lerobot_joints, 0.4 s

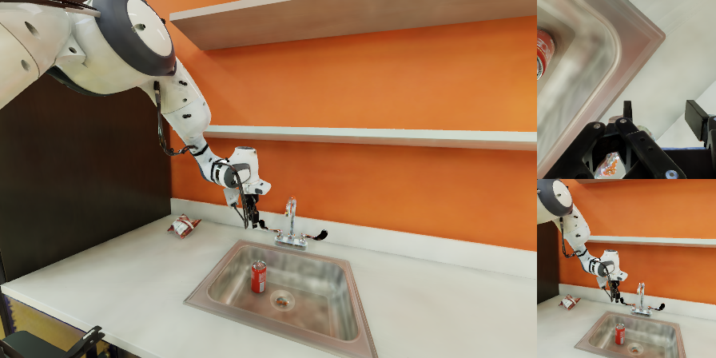R joints 12 37 -19 -104 25 155 27, 711 -79 97, 27 -2 -96, 76 61 20, 56. Camera 18 -328 420, 95 26 -16, 27 -96 5
{"j1.pos": 12.4, "j2.pos": 37.5, "j3.pos": -19.4, "j4.pos": -104.4, "j5.pos": 25.4, "j6.pos": 154.6, "j7.pos": 26.7, "grip.pos": 64}

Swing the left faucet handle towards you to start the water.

{"j1.pos": 8.0, "j2.pos": 40.7, "j3.pos": -18.6, "j4.pos": -102.9, "j5.pos": 26.3, "j6.pos": 157.2, "j7.pos": 23.8, "grip.pos": 34}
